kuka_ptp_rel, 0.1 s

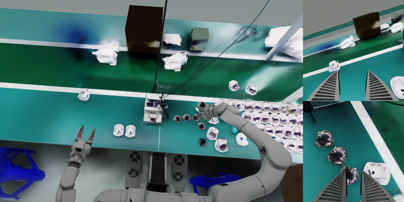R joints 14 -68 -112 -109 50 -49 27, 573 -268 91, 32 19 -93, 86 -46 21, 32. L joints 154 15 -50 -145 -30 14 -17, 367 453 202, 94 0 -35, -10 -96 -27, 62. Camera 35 57 1306, 45 2 -89, 7 -100 2

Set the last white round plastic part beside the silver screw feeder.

R: PTP_REL {A1 0.02, A2 0.08, A3 -0.04, A4 0.43, A5 -0.19, A6 0.23, A7 0.30}
R: GRIP(33.5)
L: GRIP(62.6)
